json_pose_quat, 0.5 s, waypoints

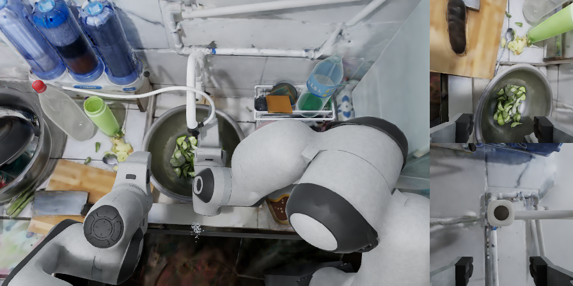R 563 -110 203, 90 -34 25, -24 9 97, 57. L 403 120 209, 43 -18 -88, 81 -34 47, 59. Camera 156 14 1009, 36 -12 -93, -31 -95 0
{"right": {"position": [0.563, -0.110, 0.203], "rotation": [0.653, 0.502, 0.347, 0.449], "gripper": 0.057}, "left": {"position": [0.403, 0.120, 0.209], "rotation": [0.203, 0.808, 0.537, 0.134], "gripper": 0.059}}

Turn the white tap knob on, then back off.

{"done": true}
